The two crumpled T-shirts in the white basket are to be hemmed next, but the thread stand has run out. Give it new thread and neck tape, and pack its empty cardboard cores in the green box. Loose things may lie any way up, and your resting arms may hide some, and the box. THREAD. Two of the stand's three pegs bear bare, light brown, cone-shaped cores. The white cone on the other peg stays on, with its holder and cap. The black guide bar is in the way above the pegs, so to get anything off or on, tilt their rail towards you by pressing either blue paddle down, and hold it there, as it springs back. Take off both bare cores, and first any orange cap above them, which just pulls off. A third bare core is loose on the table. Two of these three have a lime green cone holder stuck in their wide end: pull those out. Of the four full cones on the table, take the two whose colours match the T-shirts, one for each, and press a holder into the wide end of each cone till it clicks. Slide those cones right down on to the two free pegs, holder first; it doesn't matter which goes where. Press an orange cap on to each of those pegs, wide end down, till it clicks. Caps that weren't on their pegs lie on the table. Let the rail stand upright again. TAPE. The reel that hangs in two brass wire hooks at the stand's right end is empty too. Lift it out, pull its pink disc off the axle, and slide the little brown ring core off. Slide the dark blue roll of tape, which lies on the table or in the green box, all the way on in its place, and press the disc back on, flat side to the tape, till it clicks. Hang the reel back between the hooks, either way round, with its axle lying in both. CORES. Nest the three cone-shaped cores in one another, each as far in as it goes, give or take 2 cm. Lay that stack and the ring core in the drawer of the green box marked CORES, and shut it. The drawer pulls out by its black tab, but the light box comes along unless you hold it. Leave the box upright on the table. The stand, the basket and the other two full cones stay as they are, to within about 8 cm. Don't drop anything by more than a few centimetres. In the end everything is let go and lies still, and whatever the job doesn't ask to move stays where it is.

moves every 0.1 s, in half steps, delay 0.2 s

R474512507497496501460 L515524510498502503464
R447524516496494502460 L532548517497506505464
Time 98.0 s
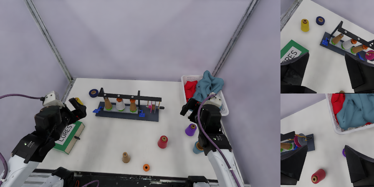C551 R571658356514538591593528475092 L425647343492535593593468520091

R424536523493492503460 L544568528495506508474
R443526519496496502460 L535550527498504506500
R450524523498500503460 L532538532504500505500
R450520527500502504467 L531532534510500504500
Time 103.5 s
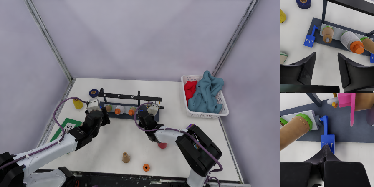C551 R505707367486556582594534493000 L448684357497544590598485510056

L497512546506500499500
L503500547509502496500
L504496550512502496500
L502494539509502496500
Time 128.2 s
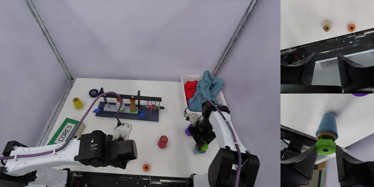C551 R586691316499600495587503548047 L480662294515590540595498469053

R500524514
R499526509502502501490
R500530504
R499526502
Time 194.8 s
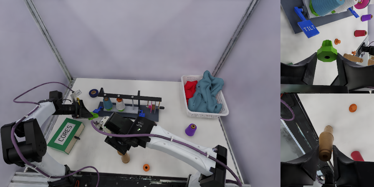C551 R482667306454587518542503591032 L429687359577552536563430466047

R500528496502498489490
R500526496501498491490
R500526496501498491490
R500524496500498493490
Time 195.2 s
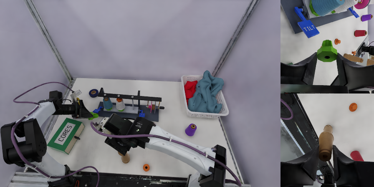C551 R482668306455588518542502591032 L429687359577552536563430466047

R500514500
R500504500
hold
R497496501
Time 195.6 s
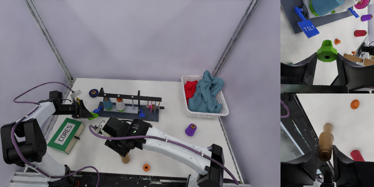C551 R482672305459589517541501591032 L429687359577552536563430466047

hold
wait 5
R501510498
R503522499501500498490
R503532499
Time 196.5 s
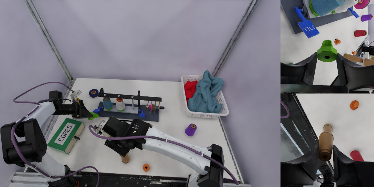C551 R482672305458589518541501591032 L429687359577552536563430466047

R503532499
R499538502
R498546503504500505490
R497550505506500506490
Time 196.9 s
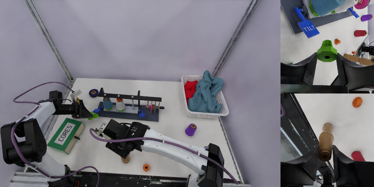C551 R483679305461591517541500591032 L429687359577552536563430466047

R494550506505500508490
R490526505506500509490
R490504505504500509490
R492492505503500507490
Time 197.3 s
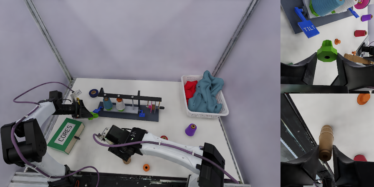C551 R484689305462591517540500591032 L429687359577552536563430466047

R496492502
R499494502502500504522
R499494502501500503522
R502494501501500503521
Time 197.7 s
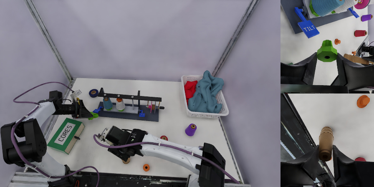C551 R483689305460590518540500592041 L429687359577552537563430466047

R502492501
R502494501
hold
hold
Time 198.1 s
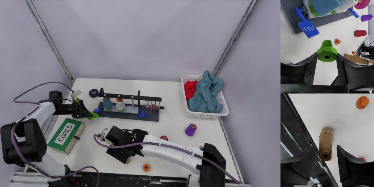C551 R483688305459589519540500592053 L429687359577552537563430466047

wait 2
R516468493
R532432487
R549398479
R553372476
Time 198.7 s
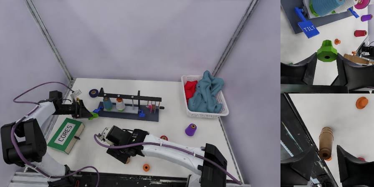C551 R485685304459589518540500592053 L429687359577552537563430466047

R556368474
R565380472497502493500
R581438487494506487500
R593486506492510483500
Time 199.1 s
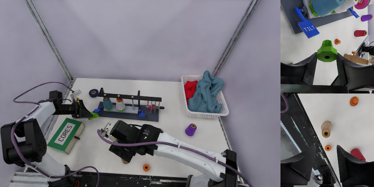C551 R489666302454586521540500592053 L429687359577552537563430466047

R602524522492512483500
R601544531491514485500
R590552530490512486500
R579552528490510489500
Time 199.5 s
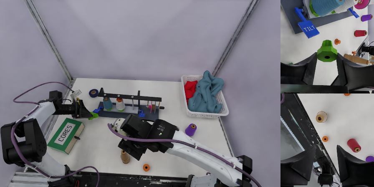C551 R502665305460589522546499589053 L429687359577552537563430466047

R553538521494504494500
R548538525495504497500
R547536530496504500500
R558544536496508500500
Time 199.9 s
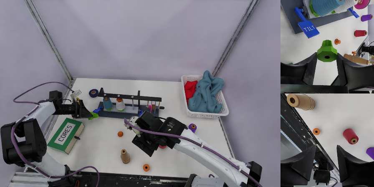C551 R515673309466592521552499586053 L429687359577552537563430466047

R549534531497506498500
R546534529497504501539
R546534532497504501539
R556544535496506500527
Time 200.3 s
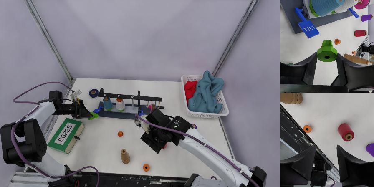C551 R524679315469593522557499582077 L429687359577552537563430466047

R547536530497506498500
R538532526497502501500
R529526521497500501500
R528524520
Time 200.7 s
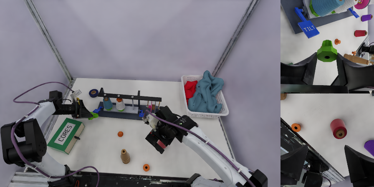C551 R533684319472593523561499579091 L429687359577552537563430466047

R527522517497502501500
R519520514
R515518510496500502500
R512516507494500501500
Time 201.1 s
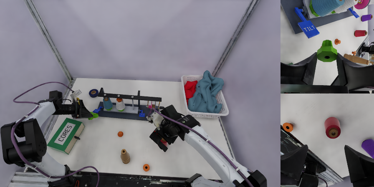C551 R537687322473593523562499578091 L429687359577552537563430466047

R510514506
R510516506494502501500
R511518505493502500500
R510518504493502500500
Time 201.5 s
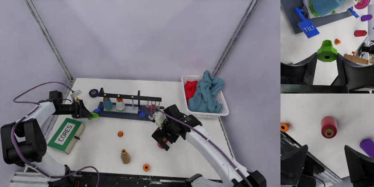C551 R539688323473593524563498578091 L429687359577552537563430466047

R504514500493500500500
R500512500493500500500
R499512497493500500500
R499512497492500502500
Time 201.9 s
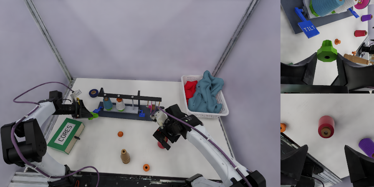C551 R541689324473593525563498577091 L429687359577552537563430466047

R499512497492500502500
R498510496494500501500
R498506496
hold
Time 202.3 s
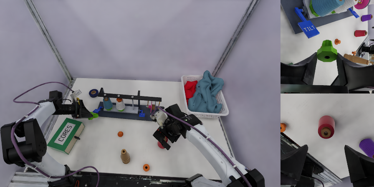C551 R541690324473594522564500577091 L429687359577552537563430466047

hold
hold
hold
R492520505
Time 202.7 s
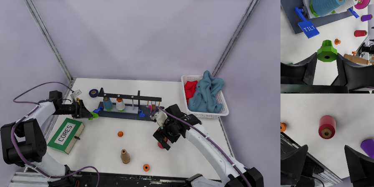C551 R541690324473594522563500577091 L429687359577552537563430466047

R485542509
R486540510
R484544514
R481536519
R479538518
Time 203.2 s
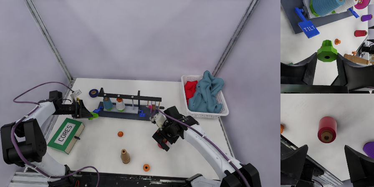C551 R540696324473594520563501577091 L429687359577552537563430466047

R483528513
R485524512
R487518513
R489520510
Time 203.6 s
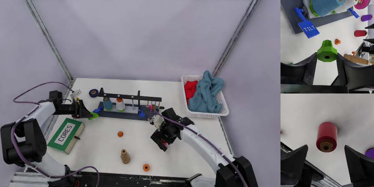C551 R538702326473594521563501577091 L429687359577552537563430466047

R490522508
R491520506
R490520508
R490520508
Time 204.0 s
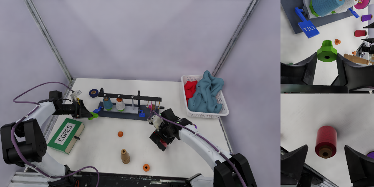C551 R537704327472594521563501577091 L429687359577552537563430466047

R492514505
R495508504
R496502502
hold
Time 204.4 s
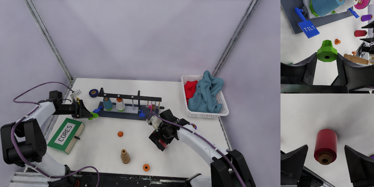C551 R536706327472594521563501577091 L429687359577552537563430466047

hold
hold
hold
hold
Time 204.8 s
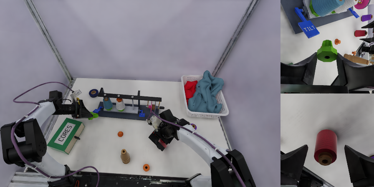C551 R536706327472593522563501577091 L429687359577552537563430466047

hold
hold
hold
hold
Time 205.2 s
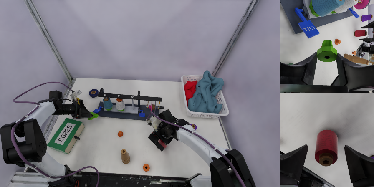C551 R536707327473594522564500577091 L429687359577552537563430466047

hold
R500500500500498500460 L520484484512504496490
R500500500500498500460 L539468468523508493490
R500500500500498500460 L551460456528512489490
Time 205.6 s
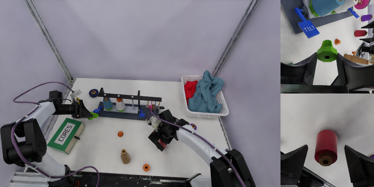C551 R536707327473594522564500577080 L429686359577552537563431466047

R500500500500498500460 L565454446531516484490
R500500500500498500460 L575454445531520477490
R500500500500498500460 L572466449524520477490
R497466501501500503460 L578456443529522476490
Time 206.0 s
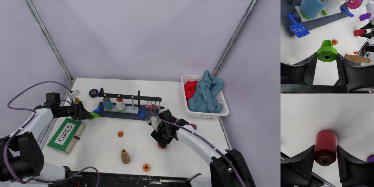C551 R536707328473594522564500577052 L435678352579543543561439449047

R497432501500502504490 L583446439535522475490
R487414501500510519490 L591440427540526473490
R478402505505518534490 L592432425544528471490
R474418500504522543490 L584434435543526473490
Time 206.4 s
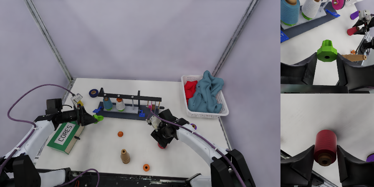C551 R536703328473594522564501577052 L444672344584531543553445436047

R474436496500524545490 L577442442537524476490
R475450498497522538490 L562456454527520479490
R471456501496522540490 L561456456526518481490
R469456504499522542490 L559460455527516484490
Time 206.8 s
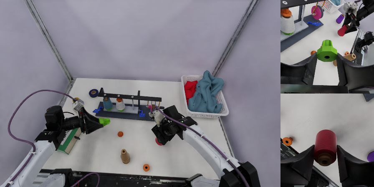C551 R532694328460588527570511571052 L456662335592512538540459418047

R472456506502520542490 L554468459524514484490
R471454505501518543490 L554464463526510485490
R468454506500516545490 L554466468527506484490
R469456509499514542490 L549472472523504486490
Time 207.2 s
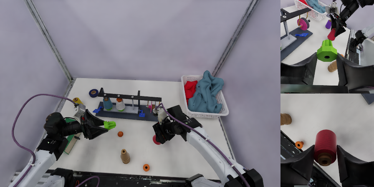C551 R529689328449581530573522564052 L465654326596500528527471408047

R464450508498512548490 L532486487514498490490
R460442508496512554490 L512498507504494493490
R455434507495508561490 L504514519495490497490
R452428505494504562490 L503520518492492497490
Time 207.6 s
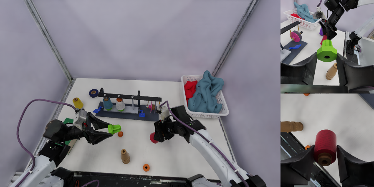C551 R524685329438572532572537558052 L471647320597491522520484403047

R449424506493500564490 L504524517491492499490
R448422503492498566490 L503526518491494499490
R451420502492498566490 L503524514490494501490
R451418502492498566490 L504514509493498500490
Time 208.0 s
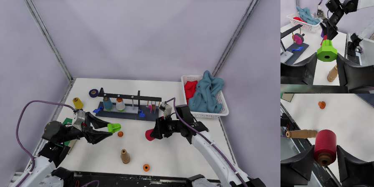C551 R518678329423556531563557553052 L471648322596490525523483404047

R451414502493496567490 L502504501
R453408503495494565490 L501498498
R451402502495490565490 L500498496
R451396502496486563490 L500498496
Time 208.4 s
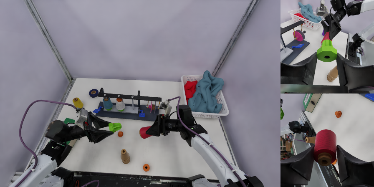C551 R511671329411536528546576547052 L471650323596491527525479405047

R450396501493478560490 L500498496
R449398499492472554490
R462414493496474540490
R465420488500474533490
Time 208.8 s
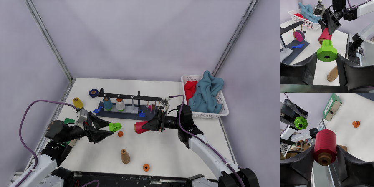C551 R504661332404513523522588542052 L471650323596491527524479405047

R469422485504476528490
R467426489503476525490
R472432492505480522490
R477438495508486517490
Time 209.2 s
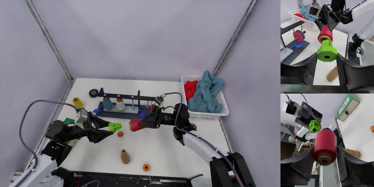C551 R499655330401502512506593537052 L471650323596491527524479405047

R480446494511492512490
R480456494512496510490
R479464496512498507490
R481468500510500506490
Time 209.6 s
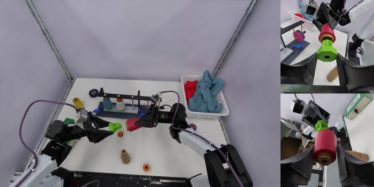C551 R496651329400497505499593536052 L471650323596491527524479405047

R481470504508502505490
R483470508508504505490
R488470511508504505490
R491472514508506505490
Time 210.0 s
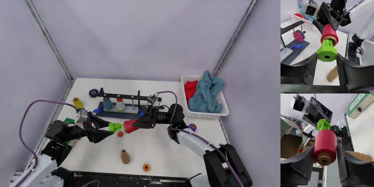C551 R493650327400496503498593537052 L471650323596491527524479405047

R496474514508506505490
R496474514508506505490
R497474512508504505490
R497474512508504505490
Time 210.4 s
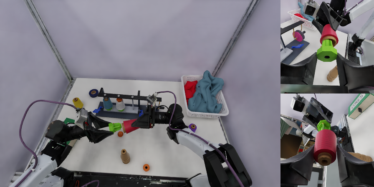C551 R493650327400496503498593537052 L471650323596491526524479405047

R496474510507504504490
R498480506505504503490
R501490503
R501494498
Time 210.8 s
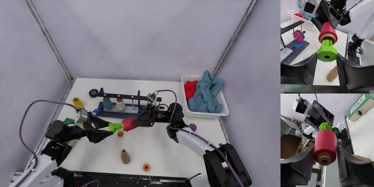C551 R492648328400495505497592540052 L471650323596491526524479405047

R501496498
R500496496
R502496497
R500496496
R500496496
R501498498
hold
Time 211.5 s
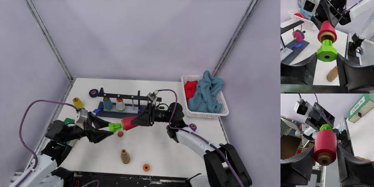C551 R492647329400494505497591540052 L471650323596491526524479405047

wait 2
R497504501498498499490
R493506500
R488506500498496499490
R484506499498494499490
R482508503498494499490
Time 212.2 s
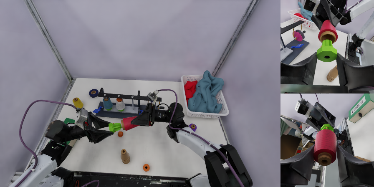C551 R492647328400494505496591541052 L471650323596491526524479405047

R481510504496494500490
R478512501
R475510498497500501490
R477508500
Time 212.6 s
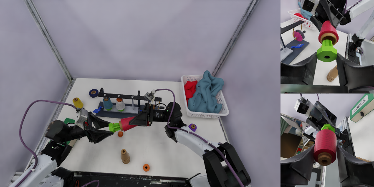C551 R489647327400494502495592540052 L471650323596491526524479405047

R475506498
R475508498499504502490
R478508498
R477510495
